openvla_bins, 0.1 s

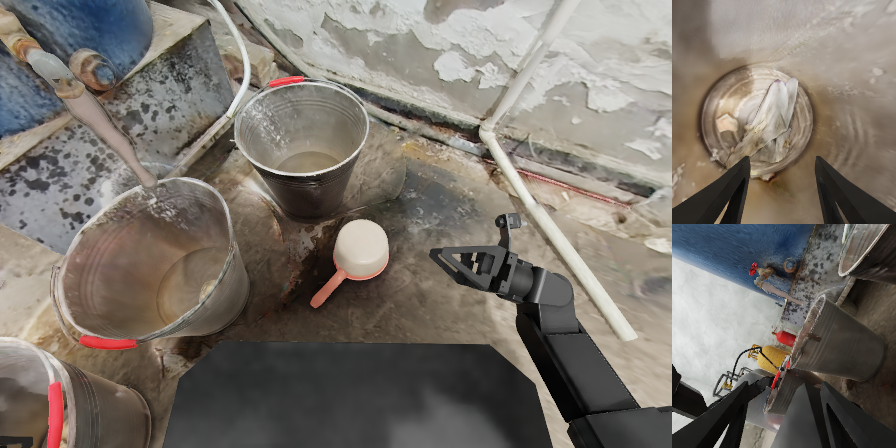R 176 50 492, -94 -34 4, -1 12 99, 56. L -546 378 502, 16 21 96, 93 -35 -8, 50. Base. Camera 823, -1 -50 -87

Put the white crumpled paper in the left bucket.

128 128 128 128 128 128 143 126 117 107 131 127 131 127 128 128 128
